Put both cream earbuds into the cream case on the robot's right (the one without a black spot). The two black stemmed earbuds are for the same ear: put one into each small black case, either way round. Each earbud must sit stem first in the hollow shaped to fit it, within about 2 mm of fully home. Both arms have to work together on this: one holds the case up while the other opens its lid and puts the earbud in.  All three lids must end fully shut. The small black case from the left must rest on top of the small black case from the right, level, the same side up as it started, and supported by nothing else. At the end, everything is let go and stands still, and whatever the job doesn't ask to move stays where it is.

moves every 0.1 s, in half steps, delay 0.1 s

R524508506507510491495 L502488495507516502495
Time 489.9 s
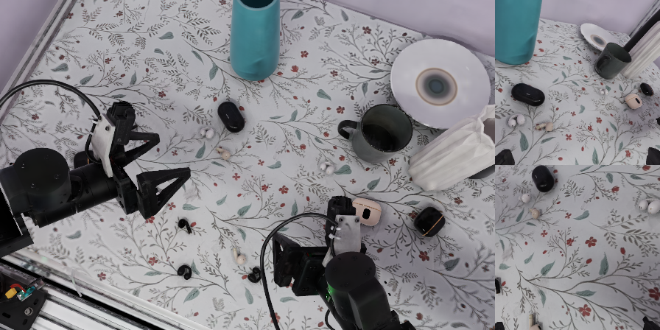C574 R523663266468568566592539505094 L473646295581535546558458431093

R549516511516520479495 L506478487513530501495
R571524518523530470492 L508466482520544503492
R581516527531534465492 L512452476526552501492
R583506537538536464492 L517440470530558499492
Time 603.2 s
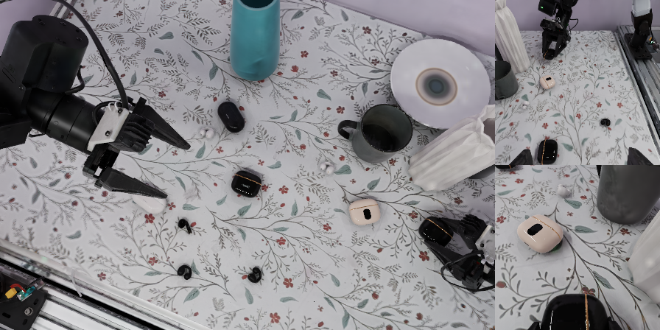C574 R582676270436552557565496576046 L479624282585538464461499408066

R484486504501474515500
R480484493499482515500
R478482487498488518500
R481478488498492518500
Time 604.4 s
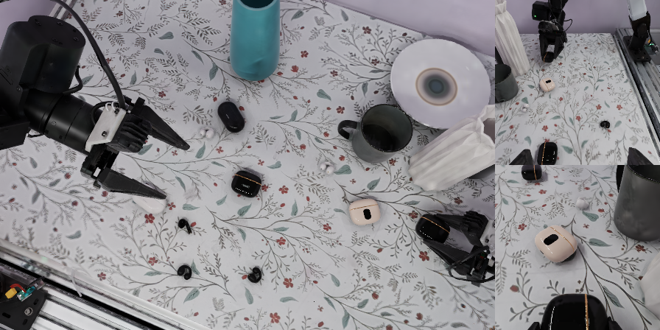C574 R580674271426547548554500584046 L479623281586537464461500408066

hold
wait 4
R501530502
R501558502500502500500
R500558500
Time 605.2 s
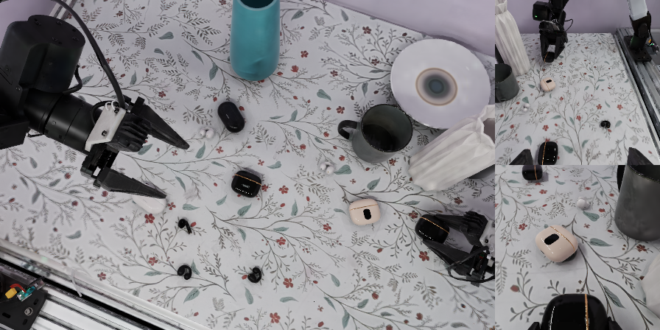C574 R580677271426547548554500584046 L479623282586537464462500408066

R499546496
R499522496
R500512500
R499512496
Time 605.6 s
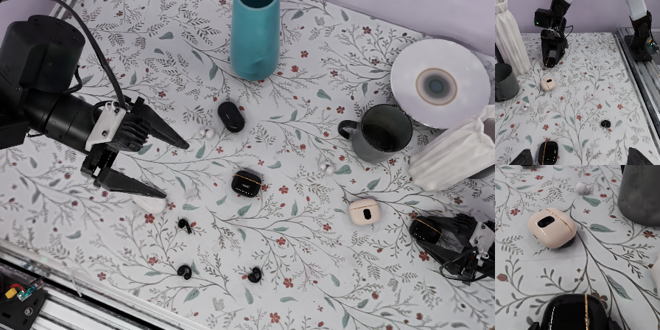C574 R580682271426547548554499584046 L479624282586537464462499408066

R498512494
R497510493496502501523
R496510491496502501523
R496510491496502501516
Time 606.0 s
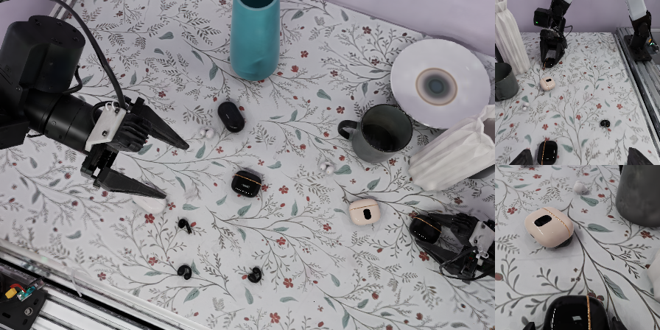C574 R580682272426547549554498584059 L478624282586537464462499408066

R496510491
R497508493
R499504496
R503482497
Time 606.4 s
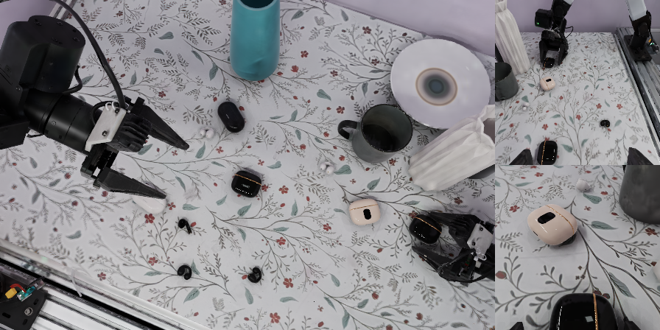C574 R580683271426547548554499584067 L478624282586537464462499408066

R505462496
R507444495
R509424496
R511408500507506497500
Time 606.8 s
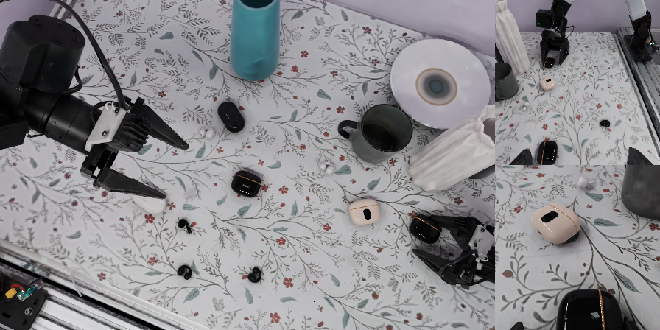C574 R580682269426547547555503583067 L478624282586537464462499408066

R512402504509514496500
R505424502507528497500
R497454499504540499500
R499480503504550499500
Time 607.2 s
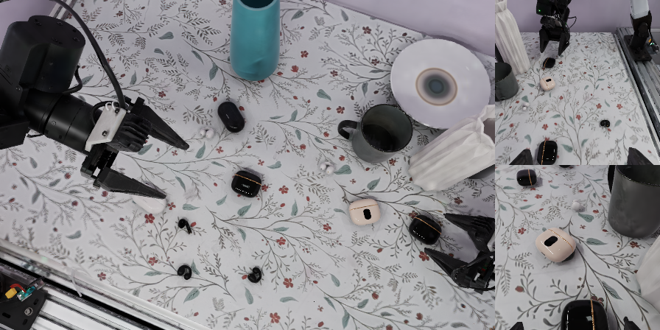C574 R581672268429546554561502579067 L478624282586537464462499408066

R508486516507556495500
R512480532512558491500
R517472539515560490500
R522466541517562489500
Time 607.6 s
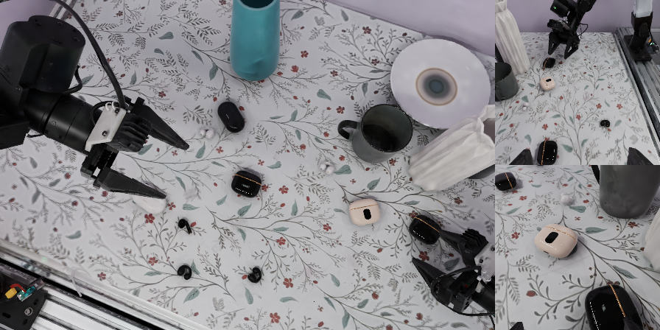C574 R578675263442548566578507562067 L478624282586537464462499408066

R525464538517564489500
R526462535517566489500
R527462532517566489500
R529460532518568491500
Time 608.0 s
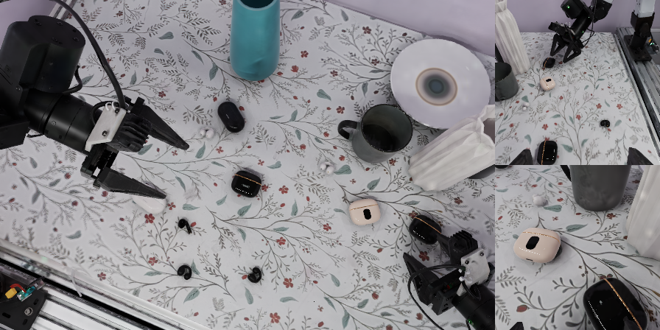C574 R576677264461549578591506542067 L478624282586537464462499408066

R531460531518570491500
R532460528520570490500
R533458524520572490500
R536456521521574492500
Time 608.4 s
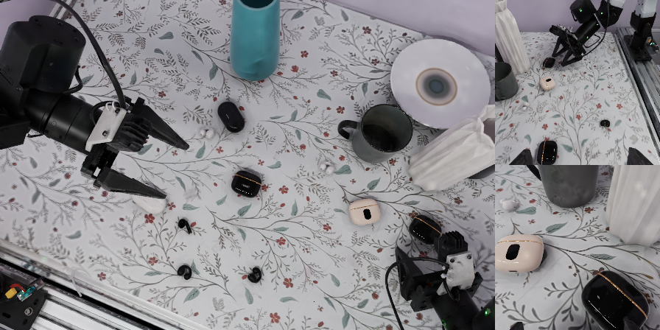C574 R575678264483551584598504518067 L479624282586537464462499408066

R537454518521574492500
R538454516521574494500
R538456511521576494500
R537460507521576494500
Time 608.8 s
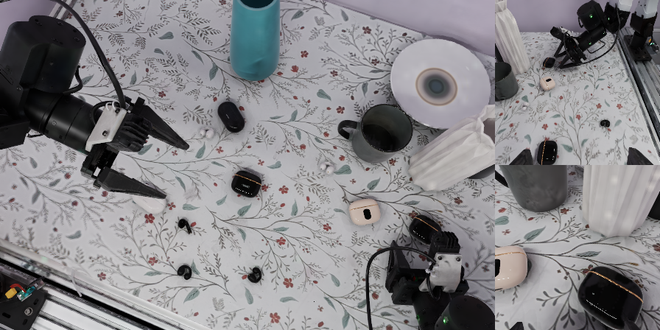C574 R574678264506551586600501492067 L479624282586537464462499408066

R534464506519576495500
R535468508517576494500
R534470506515578494500
R536470504515562494500
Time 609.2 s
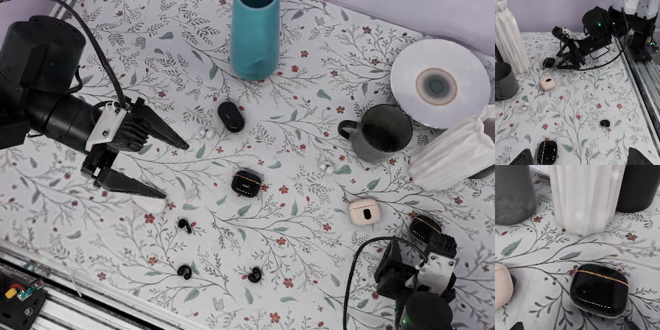C574 R573677264529548583594501466067 L479624282586537464462499408066

R535474497512546493500
R534478494510532492500
R525476499508522493500
R519476504508516493500
